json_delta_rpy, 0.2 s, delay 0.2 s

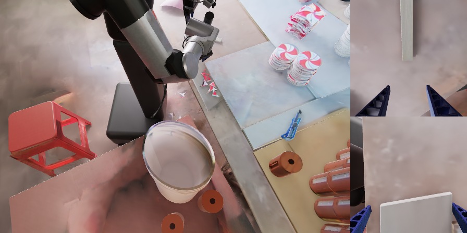R 195 28 14, -15 31 -94, 90 43 0, 103. L 172 265 92, 2 -1 -100, -36 -93 0, 49. Camera 186 -665 850, -7 42 -91, 100 6 -5

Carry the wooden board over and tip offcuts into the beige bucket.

{"right": {"position": {"x": -8.8, "y": -4.8, "z": -0.5}, "rotation": {"roll": 0.0, "pitch": 0.4, "yaw": 1.5}}, "left": {"grip": 0.49}}
